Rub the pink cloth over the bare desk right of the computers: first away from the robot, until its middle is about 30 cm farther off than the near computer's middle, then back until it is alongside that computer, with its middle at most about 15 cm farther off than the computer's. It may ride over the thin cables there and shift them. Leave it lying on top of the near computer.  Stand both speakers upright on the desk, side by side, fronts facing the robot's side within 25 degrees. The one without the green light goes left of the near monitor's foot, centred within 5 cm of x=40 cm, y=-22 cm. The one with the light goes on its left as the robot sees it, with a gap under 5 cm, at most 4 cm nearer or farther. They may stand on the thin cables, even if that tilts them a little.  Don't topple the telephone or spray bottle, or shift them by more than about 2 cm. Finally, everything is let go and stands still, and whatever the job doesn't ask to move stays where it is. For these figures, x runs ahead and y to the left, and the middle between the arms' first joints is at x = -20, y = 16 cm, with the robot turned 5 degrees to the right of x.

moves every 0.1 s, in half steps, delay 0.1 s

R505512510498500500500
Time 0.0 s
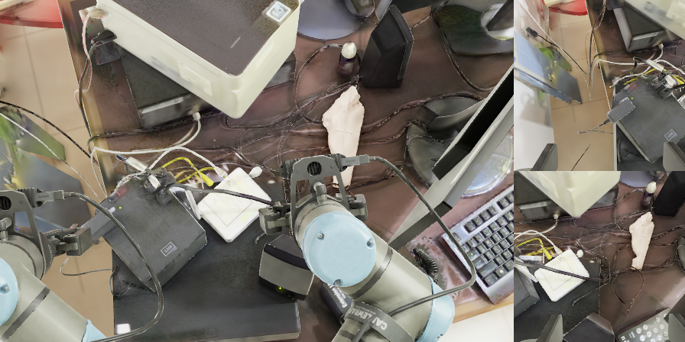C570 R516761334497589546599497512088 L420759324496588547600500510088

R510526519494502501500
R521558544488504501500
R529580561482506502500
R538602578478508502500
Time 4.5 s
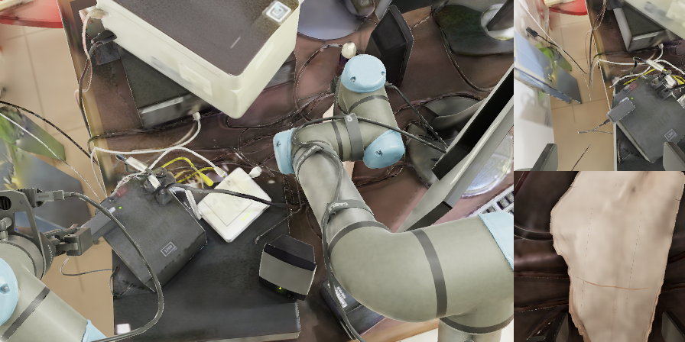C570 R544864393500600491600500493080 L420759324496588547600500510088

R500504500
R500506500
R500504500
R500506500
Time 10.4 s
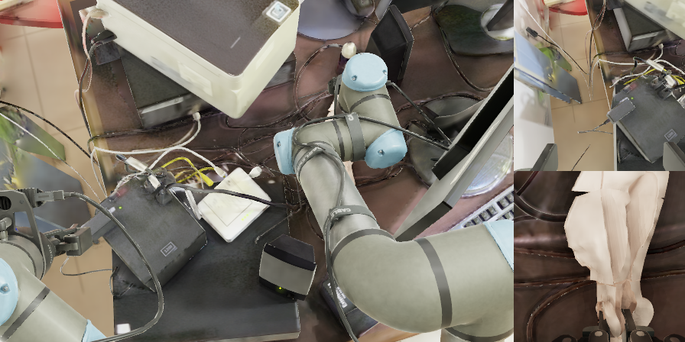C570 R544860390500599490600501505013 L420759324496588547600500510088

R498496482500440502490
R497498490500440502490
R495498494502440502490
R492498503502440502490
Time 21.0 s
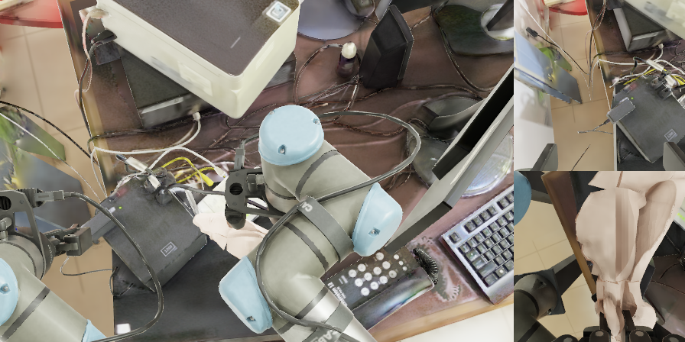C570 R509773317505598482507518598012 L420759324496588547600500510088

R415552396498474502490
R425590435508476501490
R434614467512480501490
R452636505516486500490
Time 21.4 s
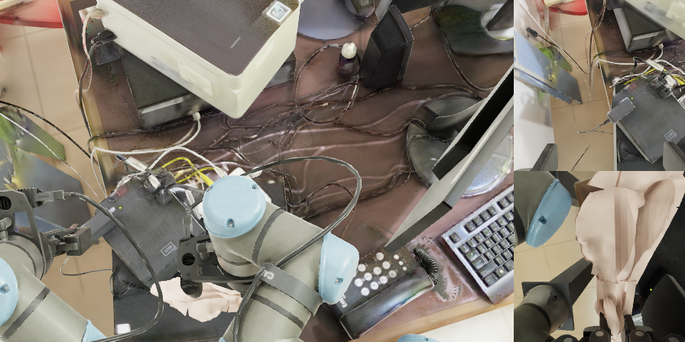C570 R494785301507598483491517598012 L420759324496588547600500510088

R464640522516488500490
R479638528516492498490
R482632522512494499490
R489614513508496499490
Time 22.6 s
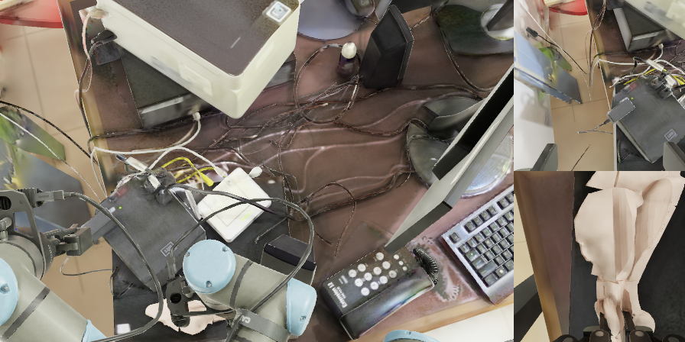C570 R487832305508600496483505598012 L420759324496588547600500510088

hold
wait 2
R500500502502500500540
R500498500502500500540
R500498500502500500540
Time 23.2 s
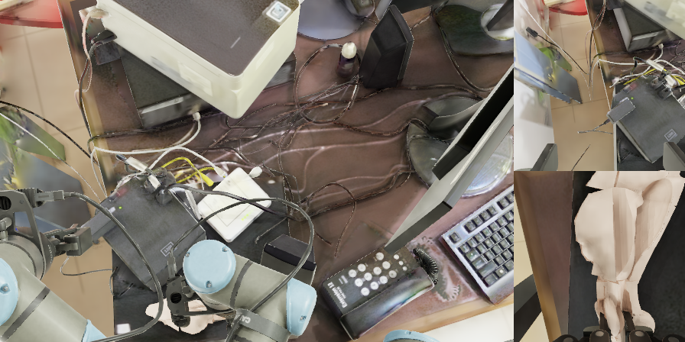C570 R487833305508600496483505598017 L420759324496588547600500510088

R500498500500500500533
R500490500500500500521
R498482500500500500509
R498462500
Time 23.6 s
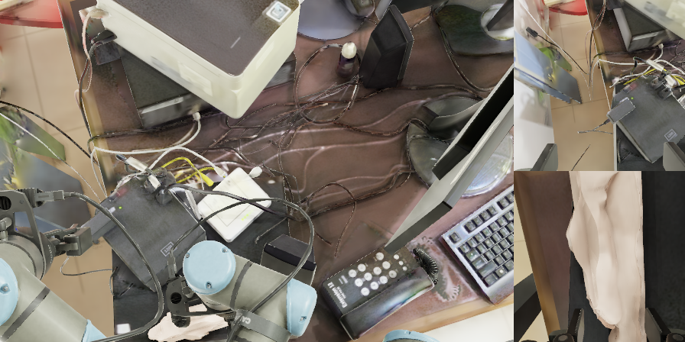C570 R487832305508600497483505598055 L420759324496588547600500510088

R498448502
R499420506500504500500
R499406510
R500384522500512502505
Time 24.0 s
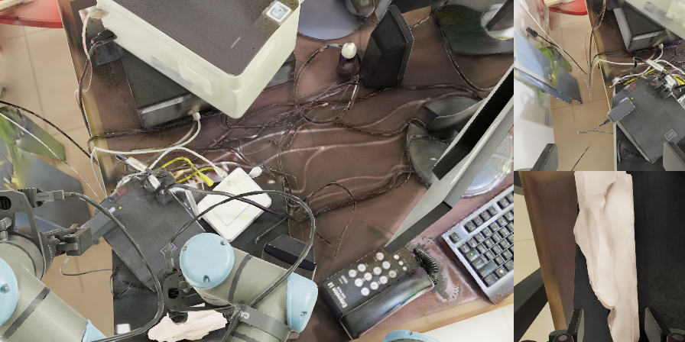C570 R487821306509600497484505599055 L420759324496588547600500510088

R501376532500514502505
R503374552500524502517
R502380562500528502513
R521390570502538504525
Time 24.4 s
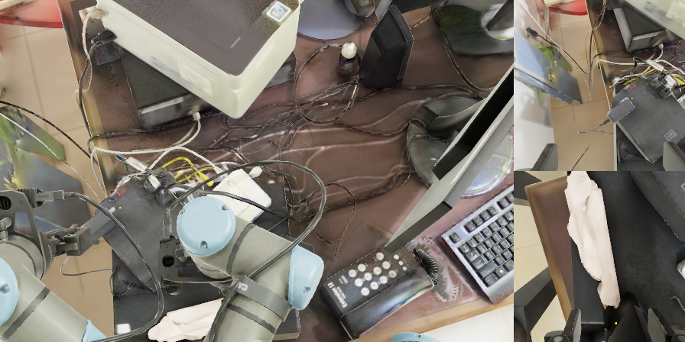C570 R487799313507600496495505600066 L420759324496588547600500510088

R537394570504544504513
R574422551508546503515
R594444530512544503505
R597476504514534503500
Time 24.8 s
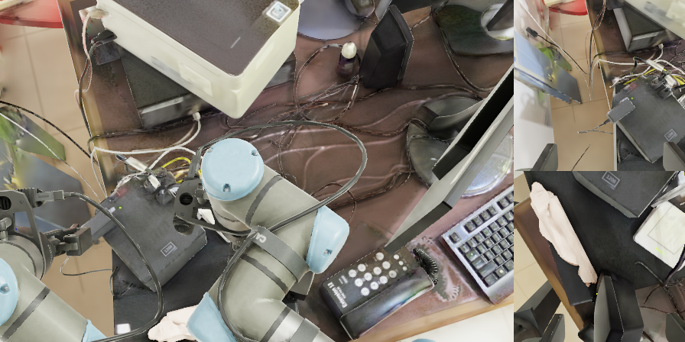C570 R496782324504600498522501598086 L420759324496588547600500510088

R584488497514526503500
R555500492508514501500
R538500496506510501500
R514502497
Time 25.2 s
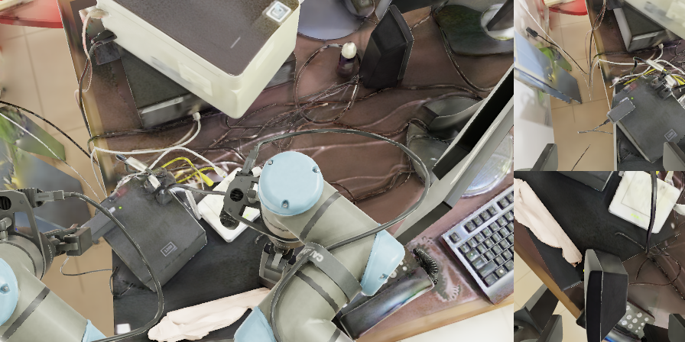C570 R510779324503600504536495593088 L420759324496588547600500510088

R508500499
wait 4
R500508500
R500518498500504500500
R500544498
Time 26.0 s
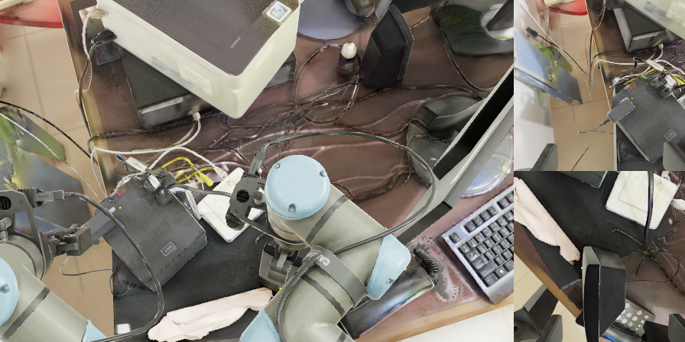C570 R511780324503600505538494592088 L420759324496588547600500510088

R502560500498506500500
R502572502
R502574502498506500500
R502564502
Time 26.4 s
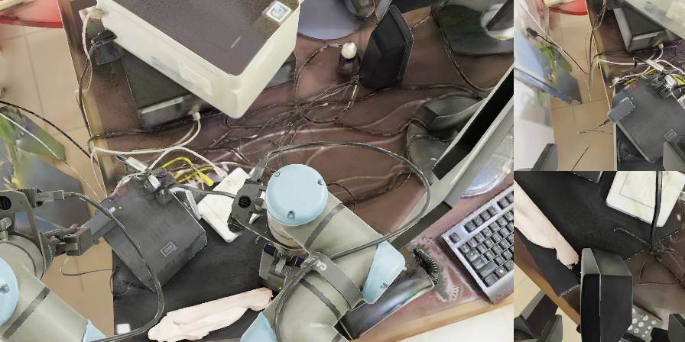C570 R511791324503600505540495591088 L420759324496588547600500510088

R502554502
R500534502
R500524500
R500508500500500500460
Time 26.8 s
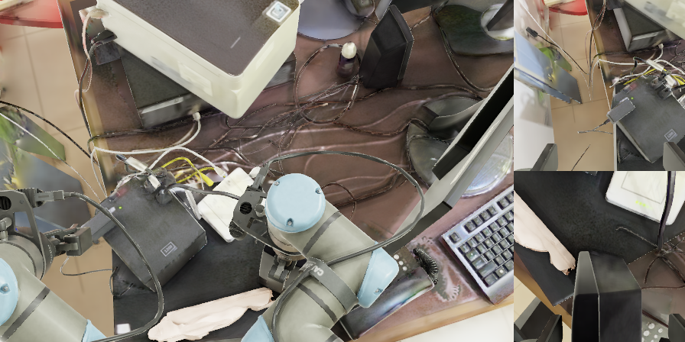C570 R512800324503600504542495591088 L420759324496588547600500510088

R500504498500500500460
R500500500500500500460
R500500500500500500460
R500498500500500500473
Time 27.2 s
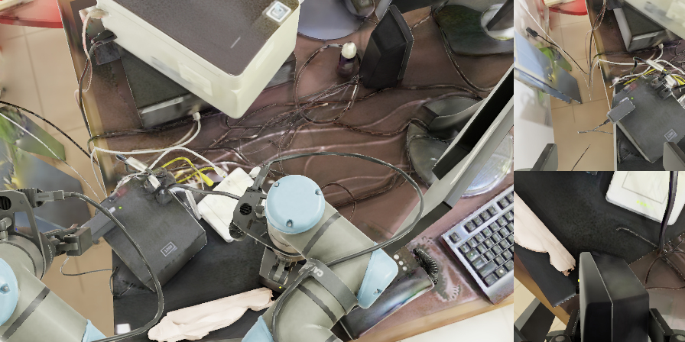C570 R512801324503600504542495591058 L420759324496588547600500510088

R500498500500500500473
R500494500500500500473
R500490500
R500476500
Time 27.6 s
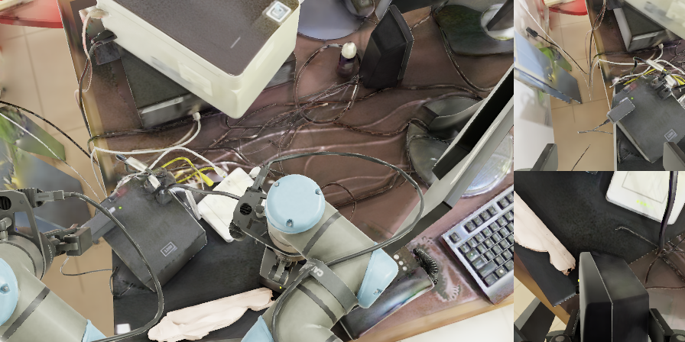C570 R512800324503600504542495591058 L420759324496588547600500510088

R500466500
R500464500
R500470500
R500482500
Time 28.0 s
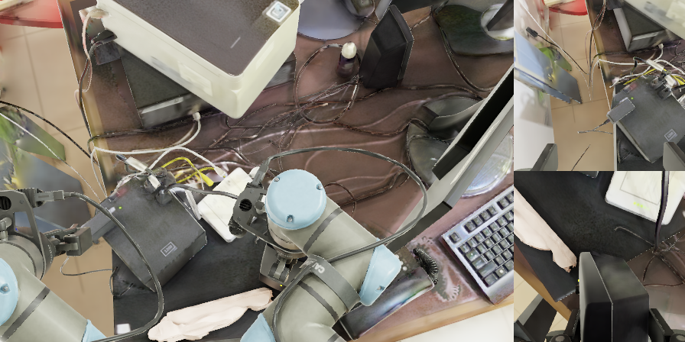C570 R512795324503600504542495591058 L420759324496588547600500510088

R498490500
hold
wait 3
R507498507500498500490
R513498513500496500490
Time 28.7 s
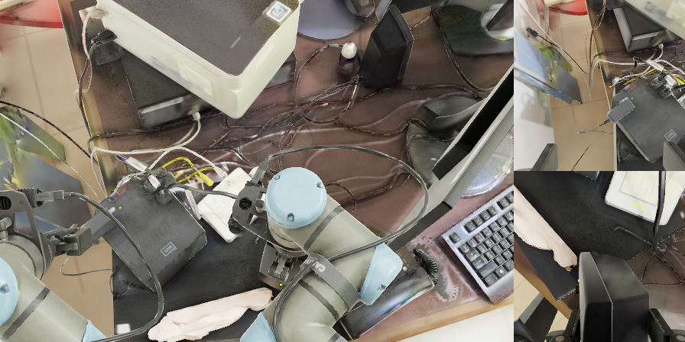C570 R512793324503600504542495591058 L420759324496588547600500510088

R529500531500490498490
R539500544500486498490
R555500567498480496490
R564500578498478496490
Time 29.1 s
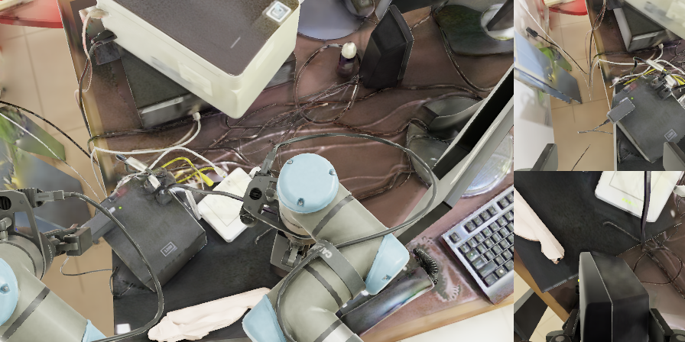C570 R517793330504600504535495593058 L420759324496588547600500510088

R570502593498474496490
R568504597500474496490
R559508604500472498490
R551512607500474498490
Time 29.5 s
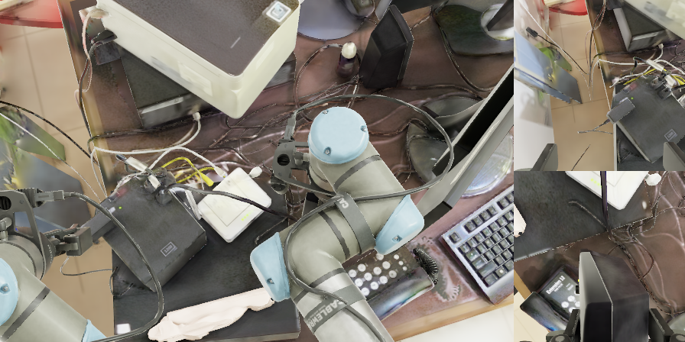C570 R529793347505600504520495598058 L420759324496588547600500510088

R530522612500474502490
R512528615502476504490
R492538613503476506490
R484542612503478506490
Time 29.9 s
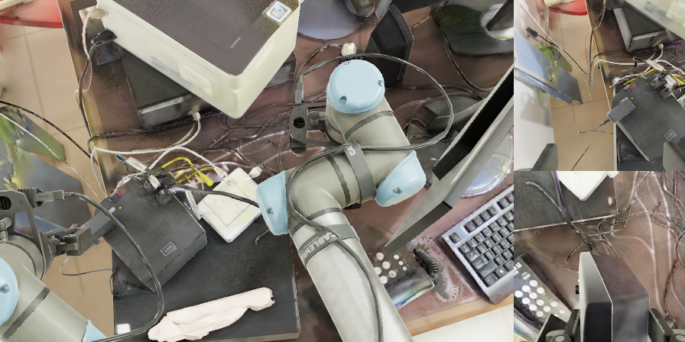C570 R534797367504600505503495600058 L420759324496588547600500510088

R479556605500474504490
R478564599500472502490
R482576578498474502490
R484582562498480502490
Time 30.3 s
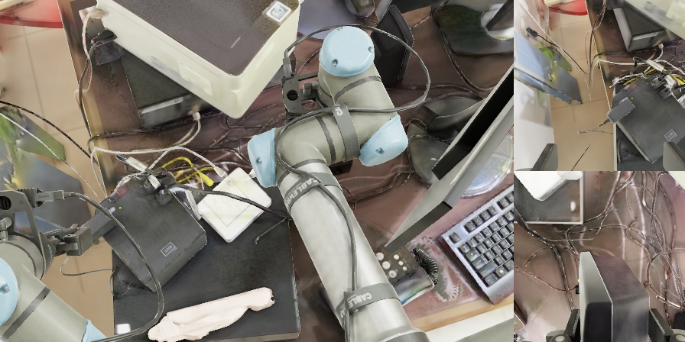C570 R531808386500600506487494599058 L420759324496588547600500510088

R492574535498488502490
R494562521500494500490
R499544506
R500534502
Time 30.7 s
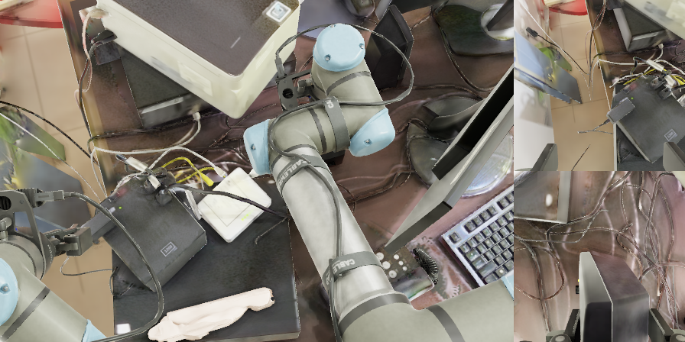C570 R529820393499600505480494598058 L420759324496588547600500510088

R500520500
R500514500
R500508500
R500504500
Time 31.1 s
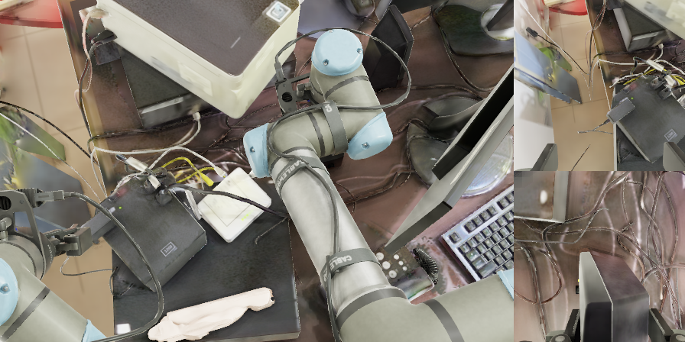C570 R529823393499600506480494598058 L420759324496588547600500510088

hold
hold
R500508500
R500512500
R500510500500498500530
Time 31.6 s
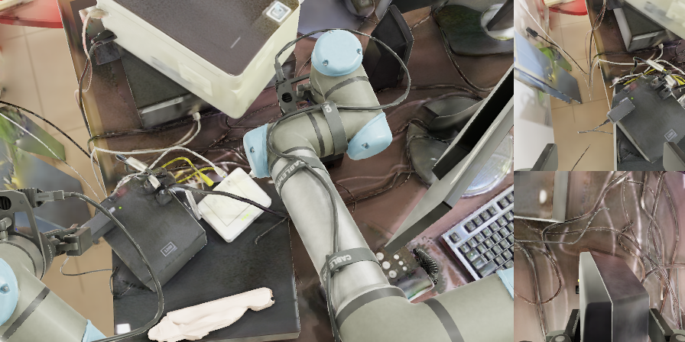C570 R529824393499600505480495598058 L420759324496588547600500510088

R500502498500498500530
R500500500500500500530
R500498498500500500523
R500490500500500500511
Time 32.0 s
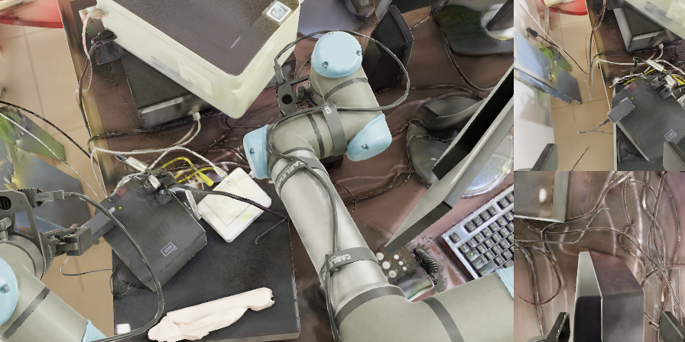C570 R529825393499600505479495598083 L420759324496588547600500510088

R502482498
R502460498
R504442498500498500500
R514414497502488500500
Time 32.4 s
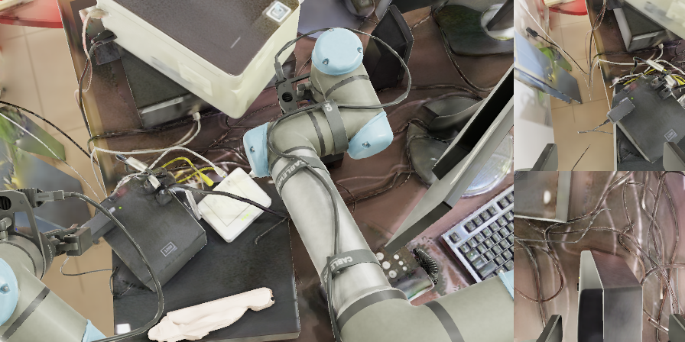C570 R529821393499600505479495598088 L420759324496588547600500510088

R524400496504478502500
R542406496508460501500
R554422496510446501500
R562456498512438499500
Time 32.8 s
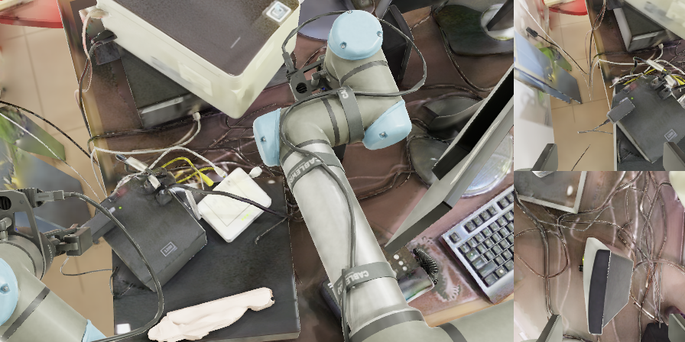C570 R534805392498600508462492592088 L420759324496588547600500510088

R562476500512438499500
R560496512512438497500
R559500524512438497500
R555506543510438495500
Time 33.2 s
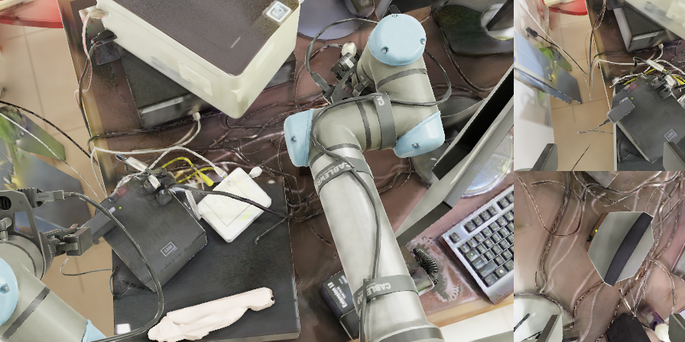C570 R545800393495599514429486569088 L420759324496588547600500510088

R554508555510438495500
R550508571509438493500
R548508579511438493500
R548510592511438493500
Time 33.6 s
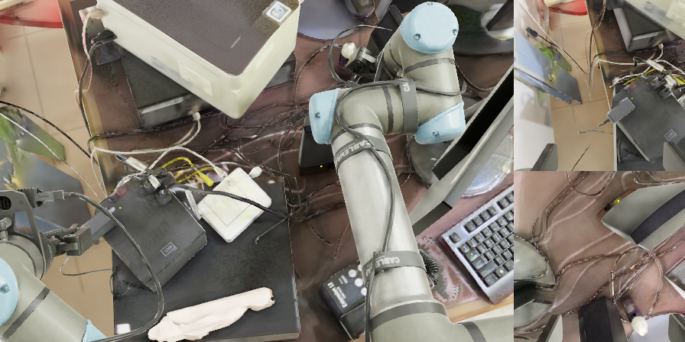C570 R555801404492598518407486535088 L420759324496588547600500510088

R548512598511438493500
R545512602509440491500
R541512602509442491500
R533510589507452491500
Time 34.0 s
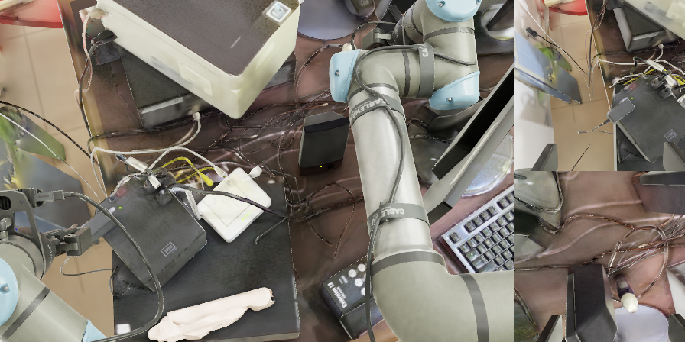C570 R563803422489597521401490496088 L420759324496588547600500510088

R528512578505460493500
R517508550504474496500
R511506533502482498500
R505502512500492500500
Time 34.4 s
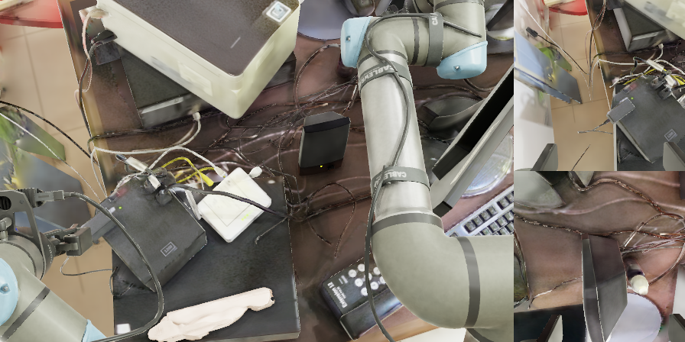C570 R568805435488597522404495472088 L420759324496588547600500510088

R503502506
hold
hold
hold
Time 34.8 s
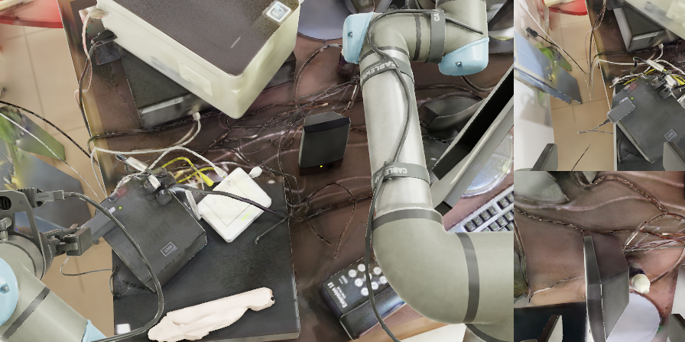C570 R568805436488597521405495470088 L420759324496588547600500510088

R498508502
R498518502500496500500
R494540505500494500500
R493560507500490500500
R491572511500494500500
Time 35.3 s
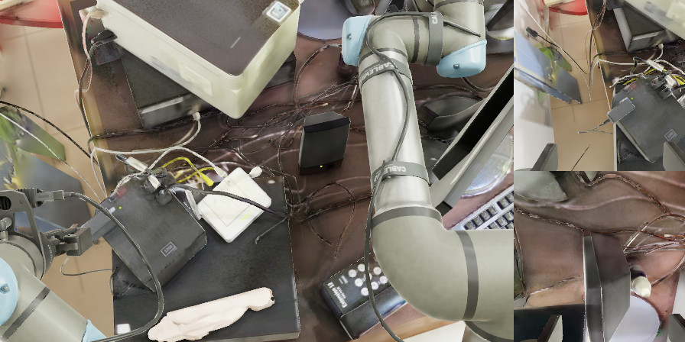C570 R568809436487597521406495467088 L420759324496588547600500510088

R489572513
R489562511
R493552509500498500500
R494534505
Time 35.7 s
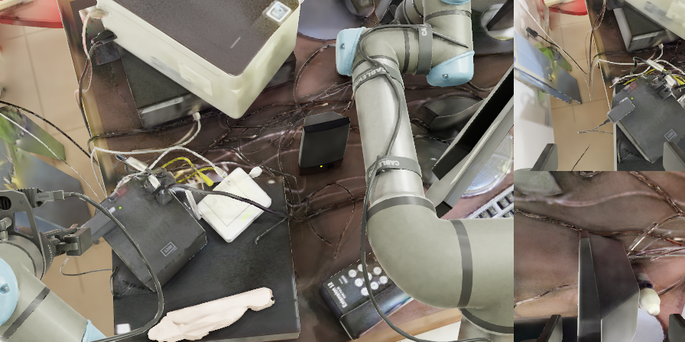C570 R566821439487597521406495465088 L420759324496588547600500510088

R496522504
R498510502500500500460
R500504500500500500460
R500498500500500500460
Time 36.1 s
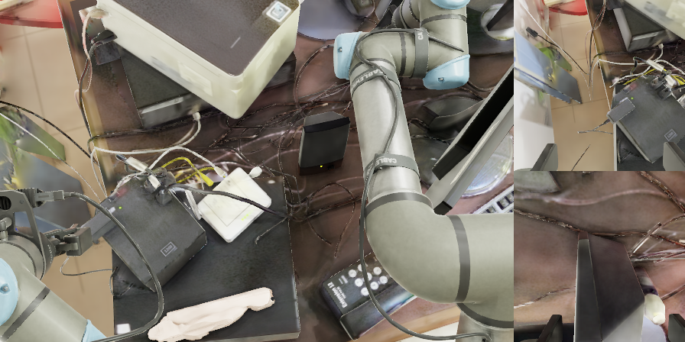C570 R566825439487597521407495465080 L420759324496588547600500510088

R498498498500500500460
R498498498500500500473
R498496500500500500473
R500492500500500500473
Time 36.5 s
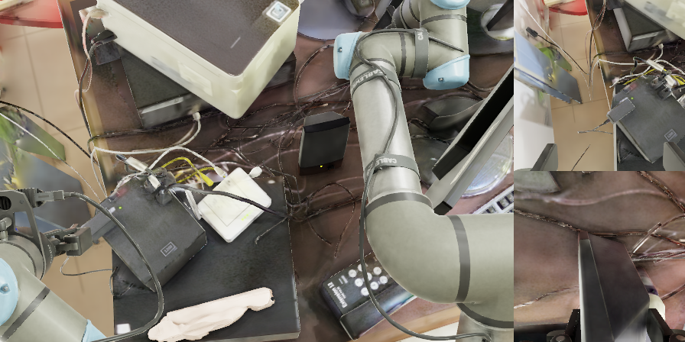C570 R566825439487597521407495465058 L420759324496588547600500510088

R500488500
R500474496
R501462494
R503460490
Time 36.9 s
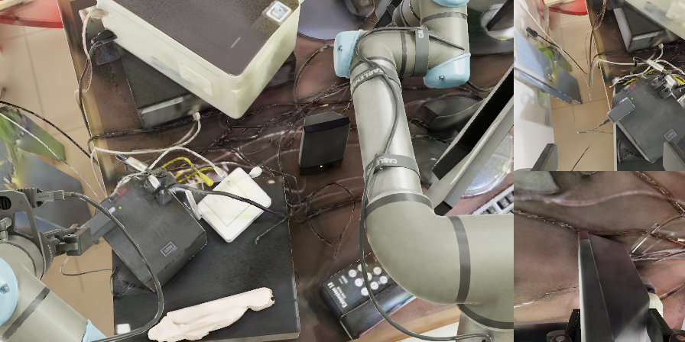C570 R566823439487597520407495465058 L420759324496588547600500510088

R503466490
R501478494
R502490498
hold
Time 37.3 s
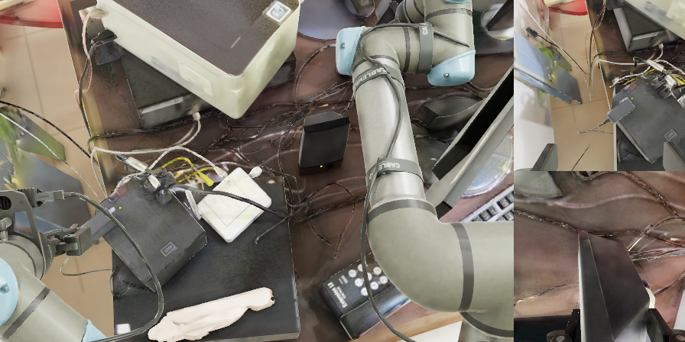C570 R566818437487597521407495465058 L420759324496588547600500510088

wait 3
R500498496500504500490
R499498494500510500490
R501498486498522502490
R500498480496530502490
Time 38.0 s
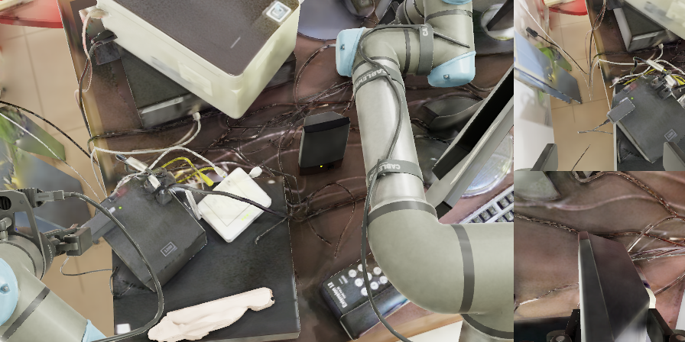C570 R566818436487597521405494469058 L420759324496588547600500510088

R499498468494544503490
R498498462494552503490
R495498456494560503490
R495498454496560502490
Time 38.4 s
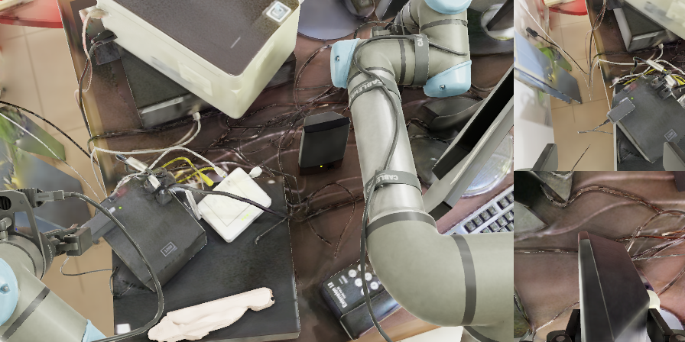C570 R566818431491597521400492497058 L420759324496588547600500510088

R491498453496562502490
R493498450496562500490
R489498449496562500490
R488500445496560498490
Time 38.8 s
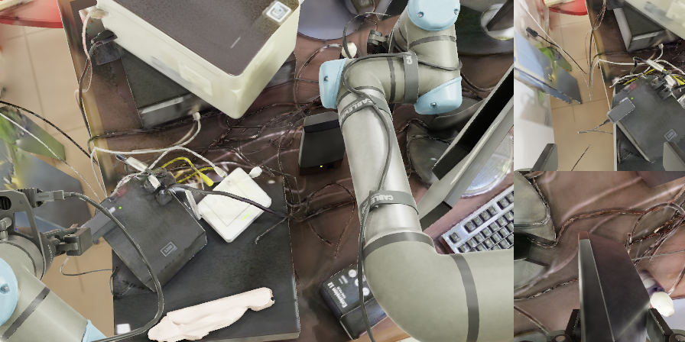C570 R565817422498598520407491536058 L420759324496588547600500510088

R486500441496560496490
R486500441498562496490
R484502439499562494490
R482502440499562494490
